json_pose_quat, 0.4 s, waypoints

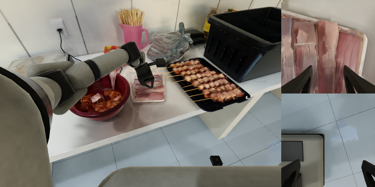R 236 -282 -252, 29 -1 -96, 0 -100 1, 89. L 592 19 77, 9 -39 -92, -98 -18 -1, 46. Base. Camera 66 60 541, 70 1 -71, 0 -100 -1
{"right": {"position": [0.236, -0.282, -0.252], "rotation": [0.004, 0.989, -0.002, 0.146], "gripper": 0.089}, "left": {"position": [0.592, 0.019, 0.077], "rotation": [0.124, 0.752, -0.627, 0.160], "gripper": 0.046}, "base": [0.000, 0.000, 0.000]}

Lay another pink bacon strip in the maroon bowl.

{"right": {"rotation": [0.005, 0.989, -0.002, 0.146]}, "left": {"position": [0.594, 0.014, 0.064], "rotation": [0.120, 0.751, -0.631, 0.151], "gripper": 0.047}}
